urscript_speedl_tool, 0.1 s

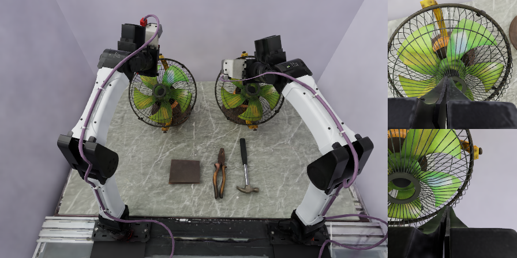R 204 545 630, -18 61 78, 1 -79 62, 0. L -150 541 637, 21 58 78, 97 0 -26, 0. Camera 872, -2 82 57, 100 3 0

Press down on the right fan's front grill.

speedl(in_tool([0.000, 0.000, 0.000, -0.03, 0.00, 0.01]), a=5) # right
rq_move(255) # right
speedl(in_tool([0.000, 0.000, 0.000, 0.00, 0.00, 0.00]), a=5) # left
rq_move(255) # left
